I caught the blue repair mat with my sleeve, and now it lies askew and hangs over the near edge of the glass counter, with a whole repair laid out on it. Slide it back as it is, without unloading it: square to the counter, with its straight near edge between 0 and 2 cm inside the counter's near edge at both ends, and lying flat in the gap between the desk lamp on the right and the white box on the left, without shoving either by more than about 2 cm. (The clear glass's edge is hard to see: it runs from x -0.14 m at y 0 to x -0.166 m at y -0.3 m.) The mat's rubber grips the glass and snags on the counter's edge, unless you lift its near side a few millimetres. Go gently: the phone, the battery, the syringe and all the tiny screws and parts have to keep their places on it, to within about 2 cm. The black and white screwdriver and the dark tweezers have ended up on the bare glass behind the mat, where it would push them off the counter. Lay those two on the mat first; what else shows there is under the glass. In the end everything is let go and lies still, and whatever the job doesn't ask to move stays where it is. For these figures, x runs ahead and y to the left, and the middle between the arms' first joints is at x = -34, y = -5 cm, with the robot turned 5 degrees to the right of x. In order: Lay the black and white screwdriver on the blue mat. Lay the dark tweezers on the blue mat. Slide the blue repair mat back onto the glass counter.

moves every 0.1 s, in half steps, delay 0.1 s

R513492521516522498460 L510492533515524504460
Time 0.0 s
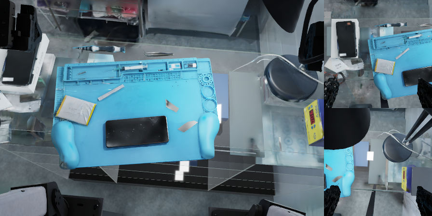C568 R576598319501587549600501495094 L441601330506589545599499489094

R528484541530544496460 L522482564532548510460
R511502523533566504460 L530496575532558510461
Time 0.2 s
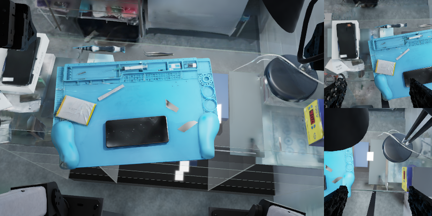C568 R576599320503587549600502491065 L441600332506588547599501485066

R490514499532578512475 L534514572526560511481
R459534477537604536485 L538530572522566511490
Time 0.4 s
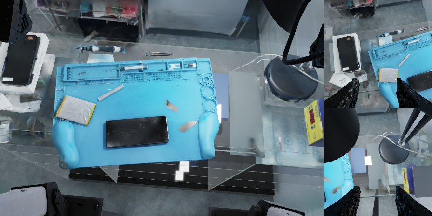C568 R576602322509585551598503478040 L442600337510585552596505473042

R442548475541628553500 L540540575522572513500
R406564492539622567500 L544554577520578514500
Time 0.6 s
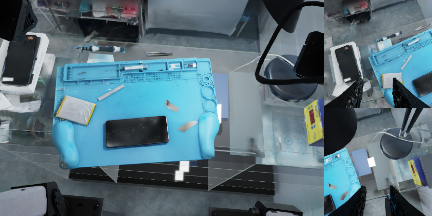C568 R570607318514584553591510459031 L444604342515584553591509460037

R378574510538610576500 L546564577518580514500
R340588527526582575500 L547574568512578513500
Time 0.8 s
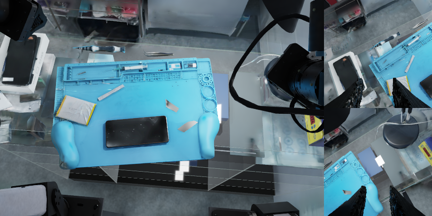C568 R561614316515583553577523441031 L446609347521583551583513445037

R317596536518560574500 L548580562508576513500
R323598551502542562500 L547582554506574511500
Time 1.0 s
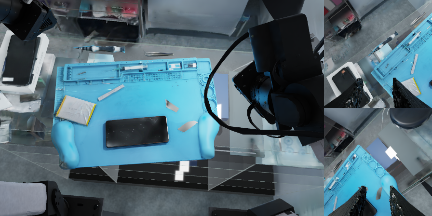C568 R547623316509584553564536432031 L448616352526584548572516432037

R341600561490530550500 L545586549503574510500
R374596567477528537500 L544588545499572506500
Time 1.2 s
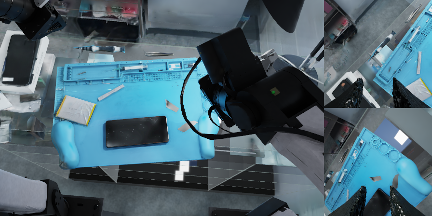C568 R533633319503587550554541426031 L451623357530585542559518421037

R396594566467528528500 L544590541499572506500
R421572575465538523500 L546584540499572504500
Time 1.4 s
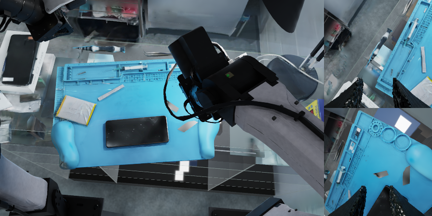C568 R525644323501591541546536419031 L453633360534588534545516412037

R436554583464548521500 L544572541503572504500
R451546585464558517500 L544570541500566502500
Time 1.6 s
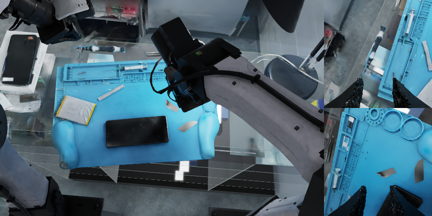C568 R518651330500595532538530413031 L455641363537589526530515406037

R466548579459564513500 L543574533496562501500
R477550572461558507500 L540572525494552497500
